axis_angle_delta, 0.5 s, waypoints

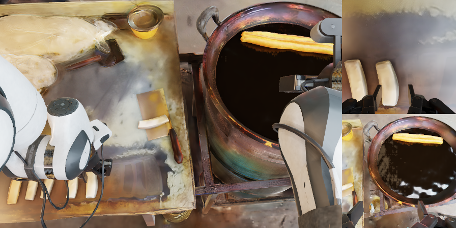R 349 -302 444, 49 0 -87, -1 -100 0, 90. L 254 211 32, -17 -1 -98, 9 -100 0, 48. Camera -3 -42 970, 47 3 -88, 6 -100 0

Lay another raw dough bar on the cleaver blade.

left position: -0.7 1.1 -0.3; rotation: -0.03 -0.12 0.99 6.7; gripper: 4.7
